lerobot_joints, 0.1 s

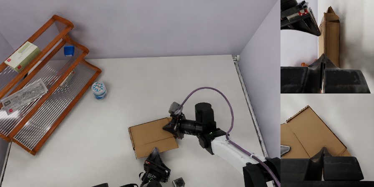R joints 12 95 41 12 -48 -26, 332 -114 70, 34 83 -44, 90 -42 -11, 0. L joints -76 117 41 58 -42 67, 235 -71 62, 82 -52 -24, -30 -4 -95, 2. Camera 58 13 918, 46 -3 -89, -4 -100 1
{"right_j1.pos": 12.4, "right_j2.pos": 94.9, "right_j3.pos": 41.4, "right_j4.pos": 11.8, "right_j5.pos": -47.6, "right_j6.pos": -26.2, "right_grip.pos": 0, "left_j1.pos": -75.6, "left_j2.pos": 117.5, "left_j3.pos": 40.9, "left_j4.pos": 58.4, "left_j5.pos": -41.9, "left_j6.pos": 67.2, "left_grip.pos": 2}

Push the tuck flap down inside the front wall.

{"right_j1.pos": 7.9, "right_j2.pos": 93.9, "right_j3.pos": 42.7, "right_j4.pos": 9.6, "right_j5.pos": -52.5, "right_j6.pos": -27.0, "right_grip.pos": 0, "left_j1.pos": -75.6, "left_j2.pos": 117.5, "left_j3.pos": 41.2, "left_j4.pos": 58.3, "left_j5.pos": -42.2, "left_j6.pos": 67.2, "left_grip.pos": 0}
